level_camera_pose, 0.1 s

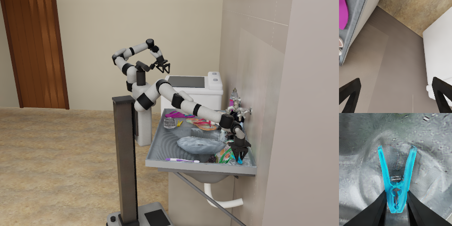R 368 770 1399, 6 100 2, 98 -6 21, 23. L -31 504 2328, 38 92 7, -48 13 87, 89. Base. Camera 792, 0 34 94, 100 0 0
R592693600506600502598494521023 L492626832538592507452513587089 B500500500

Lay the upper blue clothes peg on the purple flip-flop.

R589685605508600502596492526013
